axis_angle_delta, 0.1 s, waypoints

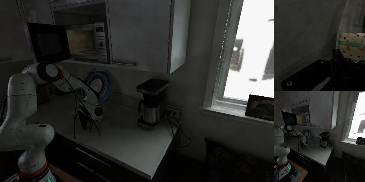R 554 224 29, 32 81 -49, 20 45 87, 4. Camera -235 -739 710, 82 45 -36, 47 -88 -2

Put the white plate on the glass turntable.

position: 0.1 -0.3 0.8; rotation: 0.63 -0.77 -0.11 2.3; gripper: 0.0
